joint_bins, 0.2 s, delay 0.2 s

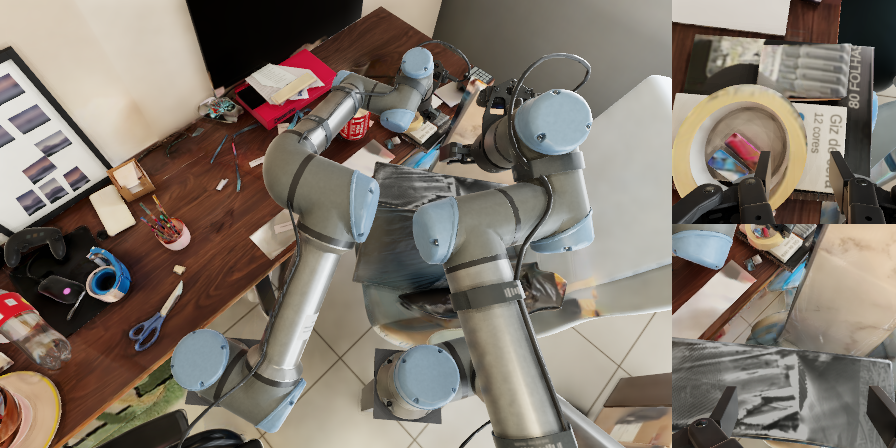R joints -72 -55 -113 -75 81 15, 381 -284 415, 47 -1 -88, 0 -100 1, 87. L joints -112 -144 -54 -50 85 10, 786 -258 99, 32 -22 -92, -56 -83 0, 42. Camera -95 -39 1032, 46 2 -89, 7 -100 2

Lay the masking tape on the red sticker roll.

128 128 128 128 128 128 255 128 124 131 129 128 128 121
